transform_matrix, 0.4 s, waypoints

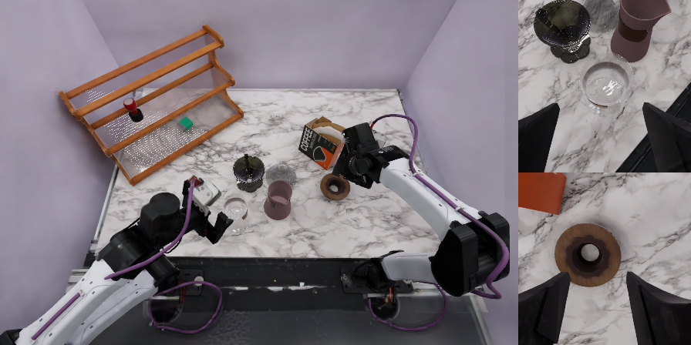R 292 -246 106, 49 -19 -85, -43 -90 -5, 63. L 160 145 171, 61 -67 -42, -73 -68 2, 90. Camera -112 44 852, 49 -1 -87, -1 -100 0
right matrix: 0.759 -0.430 0.489 0.292 -0.391 -0.901 -0.187 -0.246 0.521 -0.049 -0.852 0.106; gripper: 0.063
left matrix: 0.296 -0.732 0.614 0.160 -0.296 -0.682 -0.669 0.145 0.908 0.017 -0.419 0.171; gripper: 0.090

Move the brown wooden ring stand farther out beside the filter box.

right matrix: 0.756 -0.496 0.428 0.286 -0.431 -0.869 -0.245 -0.259 0.493 0.000 -0.870 0.092; gripper: 0.062
left matrix: 0.268 -0.762 0.589 0.157 -0.315 -0.647 -0.694 0.145 0.910 0.001 -0.414 0.165
